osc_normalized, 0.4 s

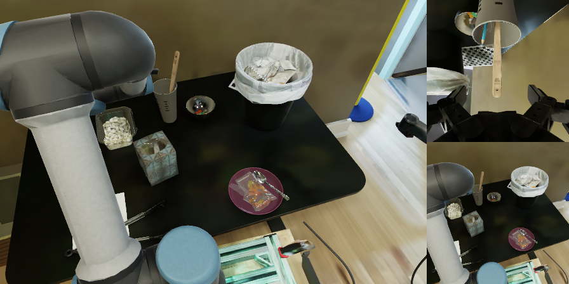R 691 24 288, 44 -77 -47, 87 50 -1, 85. Camera -201 0 866, 64 -15 -75, -23 -97 0

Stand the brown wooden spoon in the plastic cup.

[-0.003, 0.004, 0.012, 0.000, 0.000, 0.000, -1.00]
